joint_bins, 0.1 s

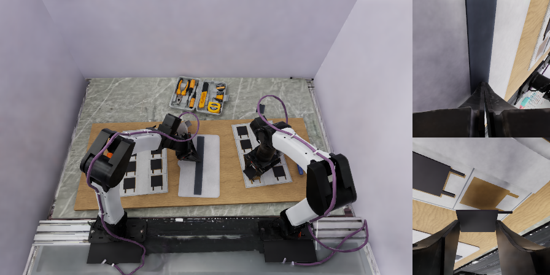R joints 20 89 56 -59 0 75, 214 -194 60, -2 0 -100, -82 -57 1, 43. L joints -28 109 58 -9 35 -42, 280 18 33, 8 -71 -70, 3 -70 71, 0. Camera -164 10 964, 50 -2 -86, -1 -100 2

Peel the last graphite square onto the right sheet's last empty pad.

127 129 126 129 128 136 96 128 128 128 128 128 128 0
